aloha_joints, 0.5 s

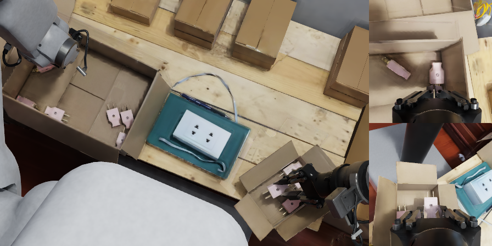R joints 49 30 -131 107 -8 31 -18, 256 -216 78, -20 49 -85, 55 77 32, 27. L joints 132 69 -26 -107 119 -9 11, 380 355 19, 23 11 -97, 97 -15 21, 2. Camera 95 -55 1256, 18 8 -98, 39 -92 0
[2.299, 1.201, -0.448, -1.873, 2.078, -0.159, 0.194, 0.02, 0.849, 0.529, -2.295, 1.863, -0.139, 0.540, -0.308, 0.30]

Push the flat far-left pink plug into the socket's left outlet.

[2.301, 1.203, -0.459, -1.921, 2.066, -0.191, 0.236, 0.00, 0.849, 0.529, -2.295, 1.863, -0.139, 0.540, -0.308, 0.00]
